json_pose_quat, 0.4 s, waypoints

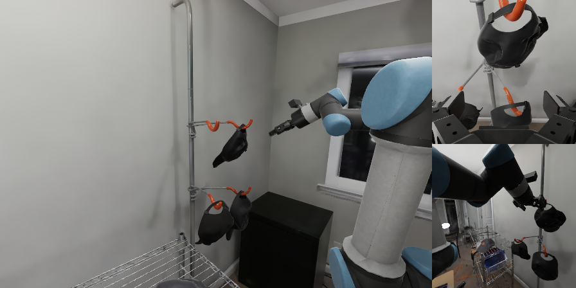R 545 -221 453, 83 13 -55, 14 -99 -1, 85. Camera 59 636 576, 70 -69 -18, -70 -71 1
{"arm": {"position": [0.545, -0.221, 0.453], "rotation": [0.039, -0.878, -0.061, -0.472], "gripper": 0.085}}

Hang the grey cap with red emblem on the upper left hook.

{"arm": {"position": [0.542, -0.222, 0.457], "rotation": [0.035, -0.881, -0.061, -0.468]}}
